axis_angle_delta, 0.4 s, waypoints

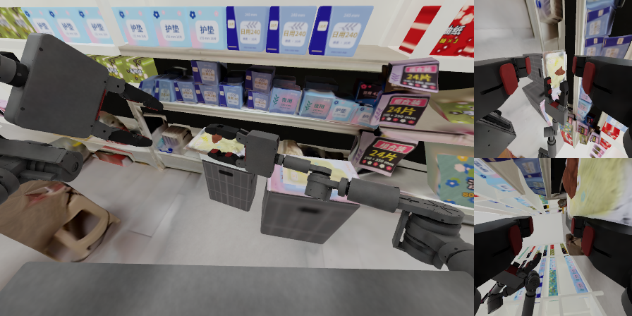R 698 127 615, 40 91 -4, -13 1 -99, 106. L 616 313 752, 64 -27 -72, 64 -32 70, 106. Base. Camera 133 3 1046, 73 2 -68, 2 -100 0

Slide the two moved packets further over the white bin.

right position: 0.3 0.0 0.0; rotation: 0.09 -0.50 0.86 0.4; gripper: 10.6
left position: 0.0 0.1 0.0; rotation: -0.38 0.22 0.90 0.1
base: 0.0 0.0 0.0
